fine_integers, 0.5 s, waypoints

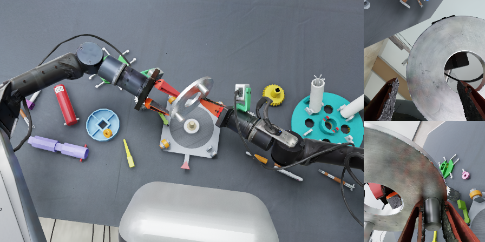R 432 -11 215, 50 83 -24, 35 -45 -82, 14. L 412 73 236, -35 -91 -24, 52 -40 75, 56. Camera 159 23 1027, 26 3 -96, 10 -99 0
43169,-1073,21548,-18852,-224,-7729,1415,41220,7317,23630,18532,2971,-7389,5645

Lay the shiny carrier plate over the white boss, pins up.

43047,-1169,21160,-19274,30,-7476,0,41282,8704,24889,18563,2951,-7298,5701
